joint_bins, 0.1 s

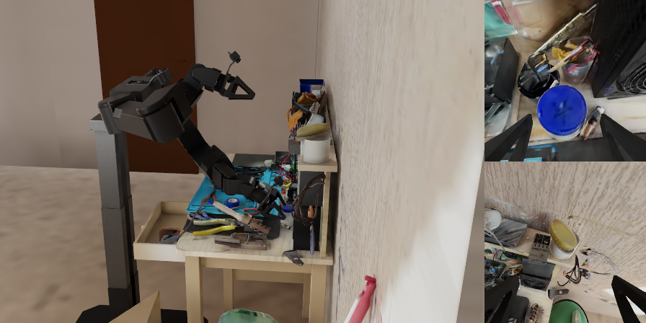R joints -106 54 82 -135 -51 -63 82, 420 -217 518, 93 1 -37, 12 -95 28, 99. L joints 35 -1 -66 75 32 56 -34, 529 -43 45, 82 -8 -57, -10 -100 0, 72. Camera 567 -1828 892, -10 93 -34, 99 11 0

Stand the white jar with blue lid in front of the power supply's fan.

128 128 128 128 128 128 128 253 128 128 129 127 128 127 128 183
